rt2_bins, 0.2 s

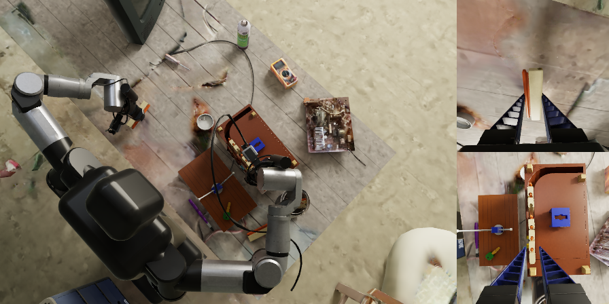R 434 -163 191, 6 40 -91, 99 -14 0, 29. L 271 366 46, 0 -1 -100, -21 98 -1, 35. Camera 210 -256 1451, 15 16 -97, 70 -71 -1

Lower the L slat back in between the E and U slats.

0 128 129 111 128 128 128 183 128 128 128 128 128 128 255
